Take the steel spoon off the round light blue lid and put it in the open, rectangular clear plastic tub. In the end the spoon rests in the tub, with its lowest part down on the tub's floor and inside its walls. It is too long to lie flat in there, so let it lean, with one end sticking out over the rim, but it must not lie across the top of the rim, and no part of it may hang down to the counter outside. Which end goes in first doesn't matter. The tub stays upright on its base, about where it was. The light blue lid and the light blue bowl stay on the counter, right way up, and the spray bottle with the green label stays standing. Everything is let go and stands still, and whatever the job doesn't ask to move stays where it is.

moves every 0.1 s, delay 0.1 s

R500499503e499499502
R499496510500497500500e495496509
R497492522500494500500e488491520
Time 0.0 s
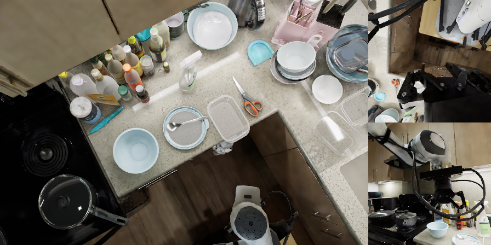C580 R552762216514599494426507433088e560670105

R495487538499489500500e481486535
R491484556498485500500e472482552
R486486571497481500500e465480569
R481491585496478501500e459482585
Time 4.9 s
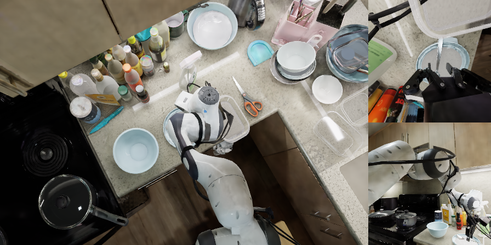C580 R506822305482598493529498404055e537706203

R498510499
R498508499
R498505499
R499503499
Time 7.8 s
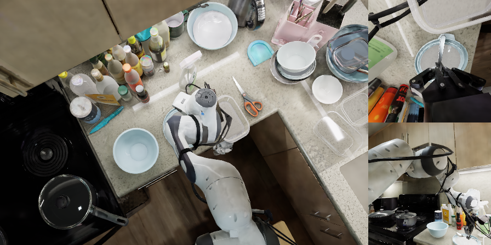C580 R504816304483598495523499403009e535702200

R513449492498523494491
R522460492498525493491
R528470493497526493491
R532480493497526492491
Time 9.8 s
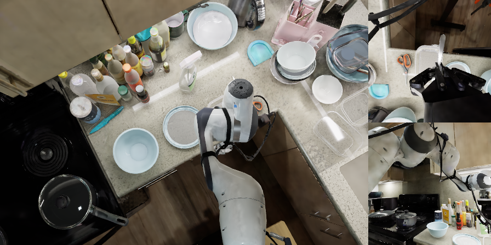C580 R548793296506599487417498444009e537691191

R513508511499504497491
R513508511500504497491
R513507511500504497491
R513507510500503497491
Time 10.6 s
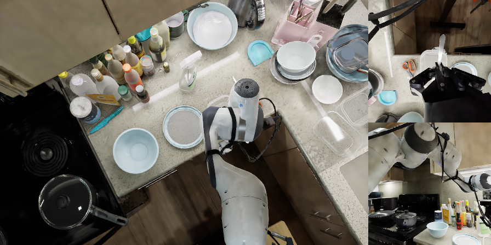C580 R553794296507599486413499450009e537691192

R503506511
R503506511
R503506510
R502504508
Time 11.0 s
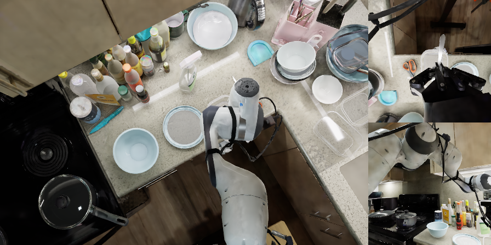C580 R554795297508599486413500450009e538693193

R500502505
R498499503
R498498500
R498497499
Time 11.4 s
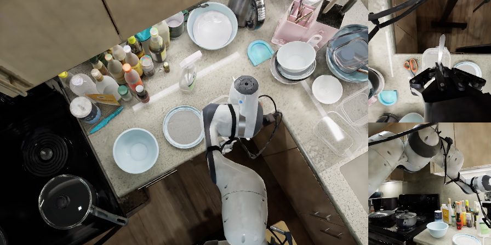C580 R554796299508599486414500450009e538694195

R499498498
R500499498
R500499497
R500499497
R500499497
R499499497
R499499497
R499499497
R500499497
R500499497
R500500498
hold
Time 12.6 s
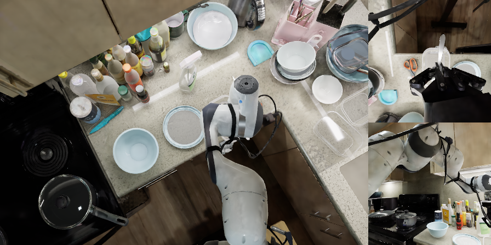C580 R554796299508599486413500450009e538694195

hold
hold
hold
hold
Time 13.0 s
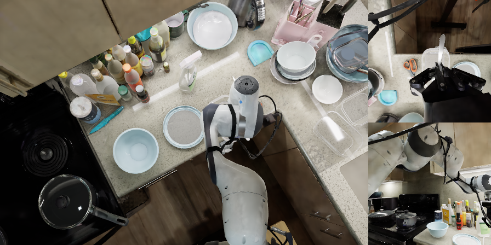C580 R554796298508599486413500450009e538694194

hold
R499510501
R498520502
R498533502
R498540505
R499537507
R500534508
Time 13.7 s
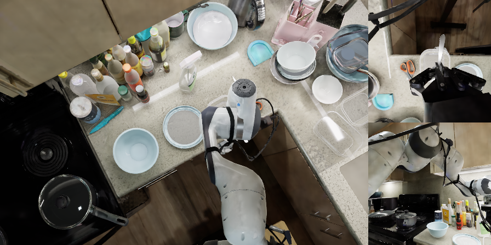C580 R553804297508598485414499449009e538695196

R500530509
R500526509
R500520509
R500518509
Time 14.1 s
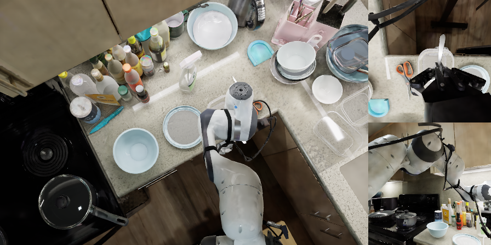C580 R553810297509598484414500449009e537698197

R500517509
R500517508
R500517508
R500515508
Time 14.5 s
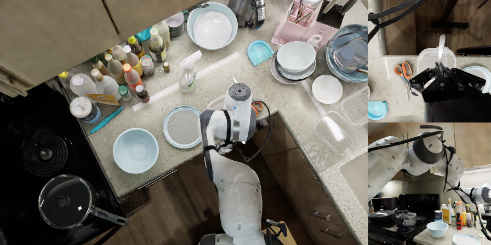C580 R553813297509598485414500449009e537699198

R500515508
R500515508
R500514508
R500512508
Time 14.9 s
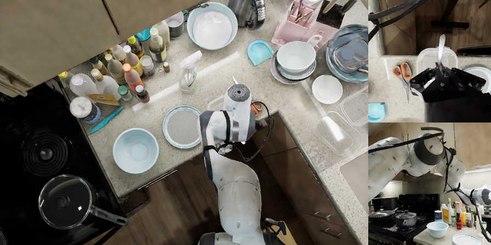C580 R553815297510598485414500449009e537700199

R500510508
R500508508
R500507508
R499507507
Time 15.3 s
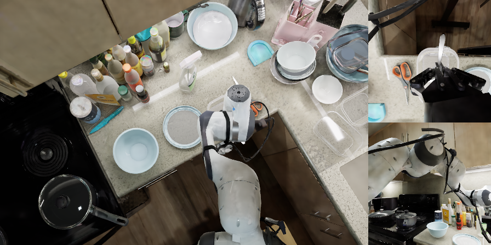C580 R553816298509598485414501449009e537701199

R499505506
R499503505
R499500504
R500499504
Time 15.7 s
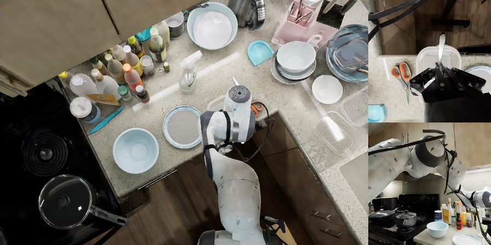C580 R553818298508599486413500450009e537702200

R500498503
hold
hold
R501500498
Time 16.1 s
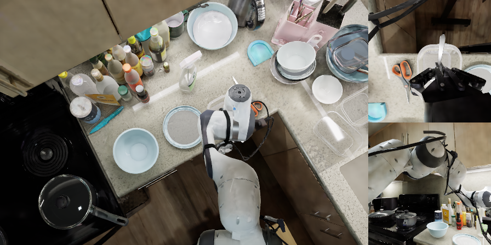C580 R553818300508599487413501450009e537702200

R501500497
R500500497
R500499498
R500499498
R500499498
R500499498
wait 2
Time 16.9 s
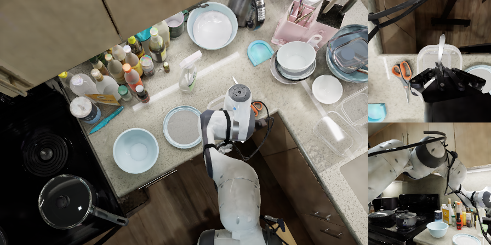C580 R553818299508599486413500450009e537702200

hold
hold
R500499500499500500525
R500499500499500500525
R500499500500500500524
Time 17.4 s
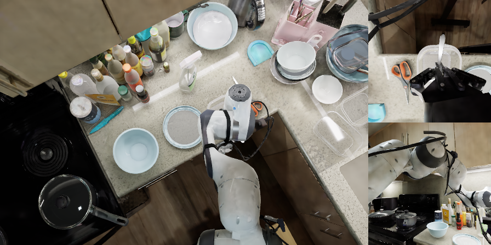C580 R553817299508599485414500450019e537702200

R501501501500500500514
R501502500500501500505
hold
hold
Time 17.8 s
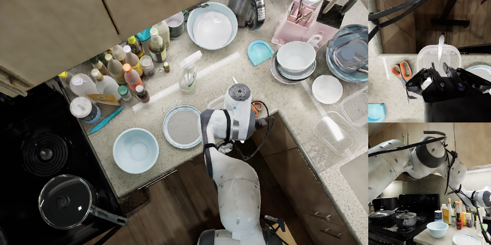C580 R553817299508599485413500450034e537702200

hold
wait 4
R500488500
R500476500
R500458497500500499520
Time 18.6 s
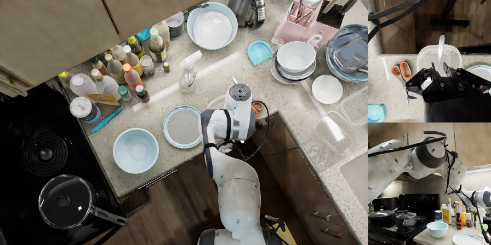C580 R553817299508599486413500450034e537701200

R500443492500500499520
R499432487500500499540
R500428482500500499537
R500431477500499498532
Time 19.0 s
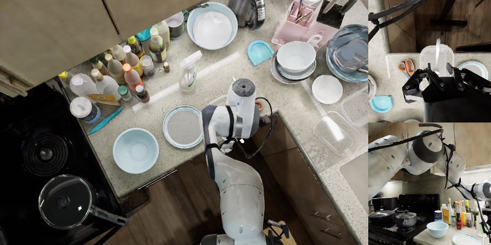C580 R552804300507599486413499451060e538697197

R501437473499499498523
R501458475499499497514
R502477479499499497500
R502493483499499497500
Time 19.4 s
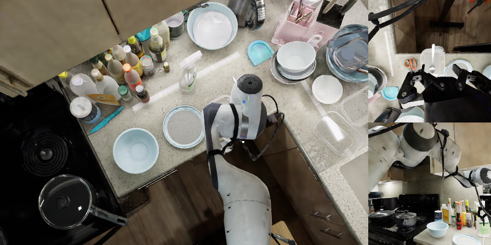C580 R552786297506599487413498451088e538690191

R503501486499499497500
R503502487499499497500
R503500489499499497500
R502498492
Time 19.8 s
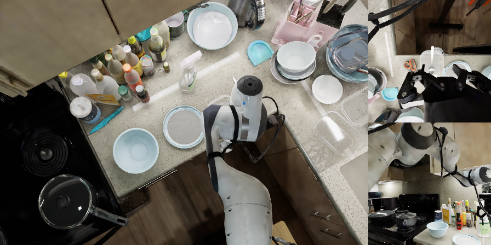C580 R552786295507599485413498450088e538688189

R501497495
R500497498
hold
hold
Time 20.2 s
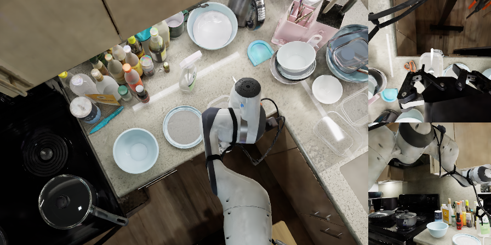C580 R552785292508598485414499449088e538687188

R501501503
R501502503
R500502502
R500501502
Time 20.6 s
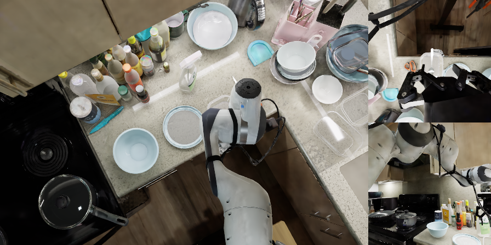C580 R552785293508599485413500450088e538687187

R500501502
hold
hold
hold
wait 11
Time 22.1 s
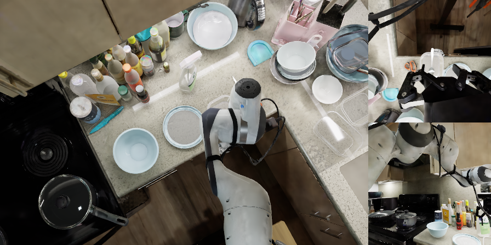C580 R552785293508599486413500450088e538687188

hold
hold
hold
hold
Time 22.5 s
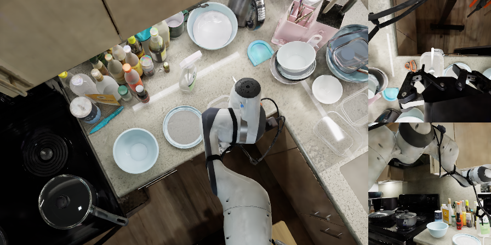C580 R552785293508599486413500450088e538687188

hold
hold
hold
hold
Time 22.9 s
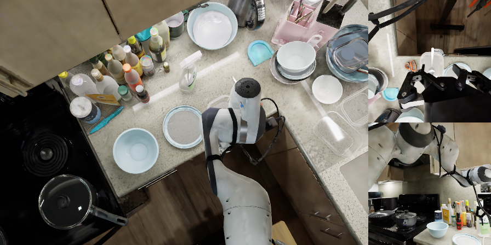C580 R552785293508599486413500450088e538687188

hold
hold
hold
hold
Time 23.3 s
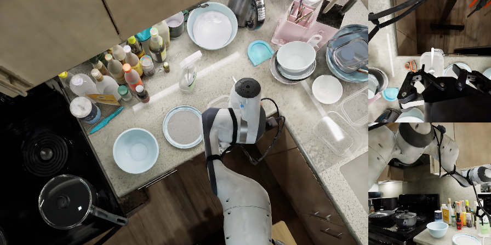C580 R552785293508599486413500450088e538687188

done
